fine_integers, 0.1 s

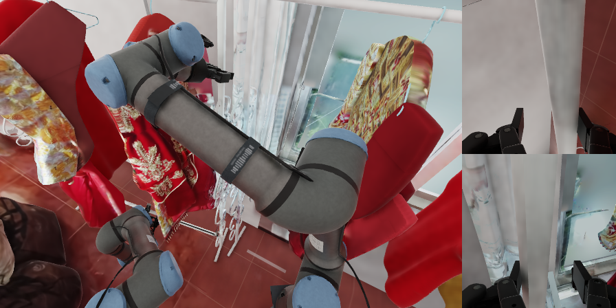R 592 -59 1629, 62 -68 -40, -74 -67 0, 53. L 694 510 572, 82 18 -54, -56 38 -74, 53. Camera -79 -40 1960, 68 -4 -74, -5 -100 1
59232,-5857,162901,21185,-9418,13816,5283,69409,51050,57244,-12929,17515,-4892,5269

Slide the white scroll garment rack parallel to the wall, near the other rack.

59202,-5865,162895,21193,-9404,13798,5277,69600,51022,57439,-12758,17492,-4937,5261
